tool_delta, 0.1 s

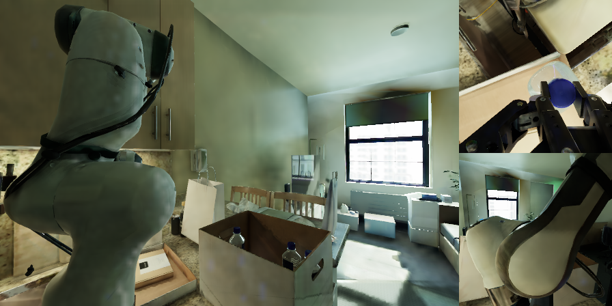R -377 315 637, 11 94 -33, -96 2 -28, 30. Camera 541, 0 -1 100, 100 1 0

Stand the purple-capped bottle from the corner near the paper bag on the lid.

R489502523498499500471
